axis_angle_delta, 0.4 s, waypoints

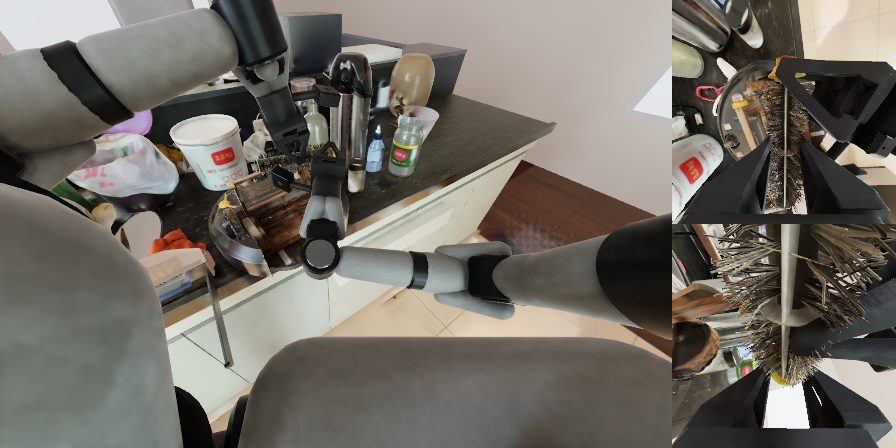R 525 74 211, 97 -5 22, -23 -9 97, 35. L 497 141 220, 17 -19 -97, -92 -39 -8, 30. Base. Camera 63 60 458, 70 0 -72, 0 -100 0

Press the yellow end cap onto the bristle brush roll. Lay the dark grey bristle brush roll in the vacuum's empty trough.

right position: -0.3 1.1 -0.2; rotation: -0.11 -0.01 0.99 1.7; gripper: 0.0
left position: 0.0 -0.1 0.0; rotation: 0.16 -0.92 -0.35 1.0; gripper: 0.0
base: 0.0 0.0 0.0
